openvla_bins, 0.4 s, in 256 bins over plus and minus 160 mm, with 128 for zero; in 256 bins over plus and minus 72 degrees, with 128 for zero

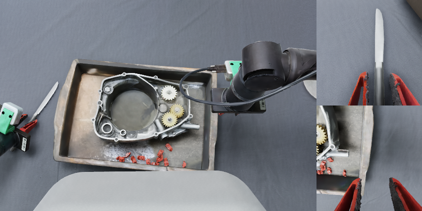R 159 18 748, -4 34 94, 100 -1 4, 29. L -345 41 893, 32 -43 84, 89 44 -12, 28. Camera 885, 4 -33 -94

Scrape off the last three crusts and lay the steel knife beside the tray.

132 129 127 128 128 128 76 128 128 128 128 128 128 76
